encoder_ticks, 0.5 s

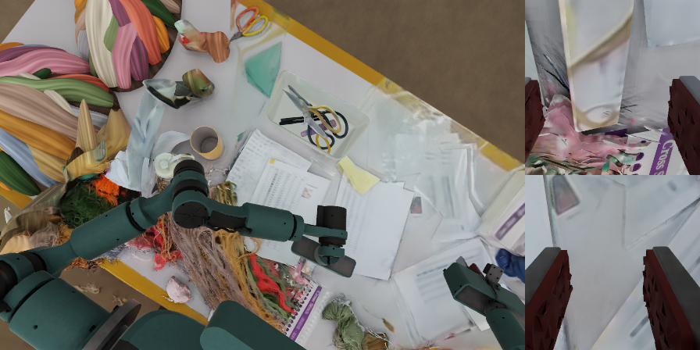R joints 80 56 107 110 52 -23 -85, 480 -384 229, 49 4 -87, 7 -100 0, 24. L joints -52 120 37 -47 45 -61 109, 296 -111 78, -13 -16 -98, 15 -98 14, 40. Camera 330 95 972, 9 6 -99, 54 -84 0
2960,2687,3263,3304,2635,1786,1082,24,1455,3413,2470,1512,2555,1357,3292,40

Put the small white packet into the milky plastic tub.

2960,2687,3263,3304,2635,1786,1082,22,1485,3420,2491,1548,2551,1356,3316,46
